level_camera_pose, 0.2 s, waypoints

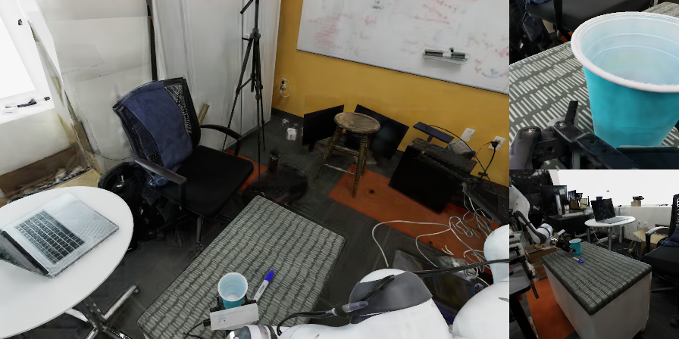R -24 907 429, -20 38 90, 98 0 22, 88. Camera 951, 4 62 78, 100 -6 0
R494727357480538590598500522088

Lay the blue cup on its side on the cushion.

R495726357481538591598500521088
